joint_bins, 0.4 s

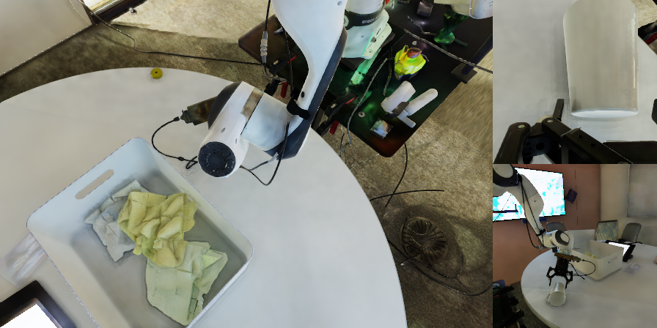R joints 26 42 -17 -112 -10 114 -49, 430 -8 36, -53 -46 -71, -82 49 29, 88. Camera 745 374 773, -30 -34 -89, -75 67 0

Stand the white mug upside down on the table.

128 129 127 125 128 132 128 255
